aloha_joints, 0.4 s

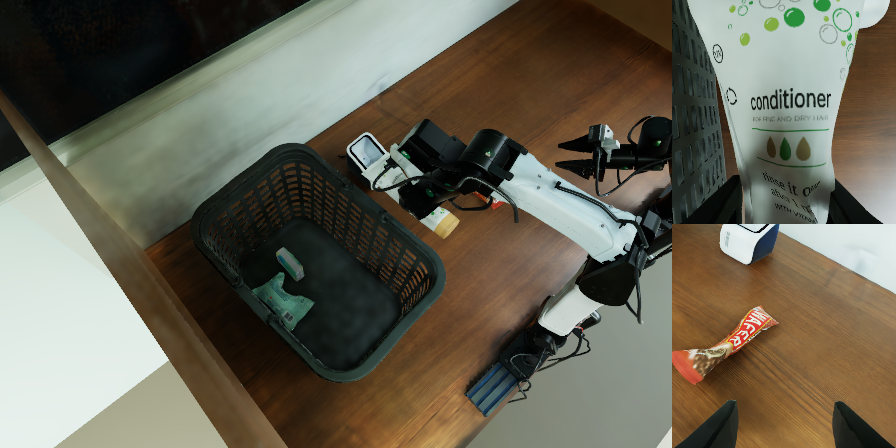R joints 35 49 12 14 4 -11, 254 -81 148, 79 48 -37, 58 -79 21, 44. L joints 15 95 102 -75 7 14, 361 335 264, 38 -1 -92, 1 -100 2, 40. Camera 121 720 1011, 35 -28 -89, -64 -77 -1
[0.264, 1.658, 1.788, -1.316, 0.116, 0.241, 0.39, 0.609, 0.851, 0.213, 0.249, 0.077, -0.199, 0.44]

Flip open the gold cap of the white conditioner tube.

[0.202, 1.583, 1.535, -1.145, 0.121, 0.176, 0.29, 0.751, 1.162, 0.382, 0.337, 0.052, -0.268, 0.25]
